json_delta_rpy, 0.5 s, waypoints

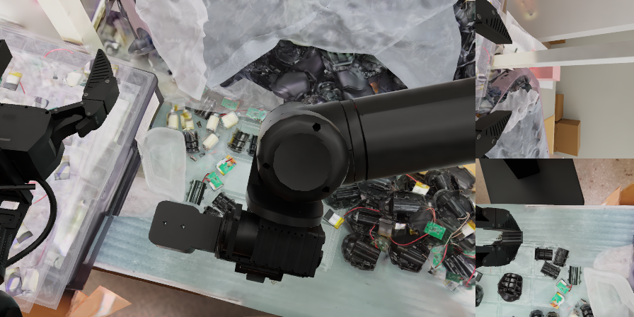R 246 7 48, 0 -1 -100, 97 -25 0, 20. L 480 242 257, 95 -13 -29, -14 -99 -1, 108. Camera 175 44 750, 30 -1 -95, -4 -100 0

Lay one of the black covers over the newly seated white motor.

{"right": {"position": {"x": 16.4, "y": -35.4, "z": 1.5}, "rotation": {"roll": 0.4, "pitch": 0.0, "yaw": 10.9}, "grip": 0.00}}
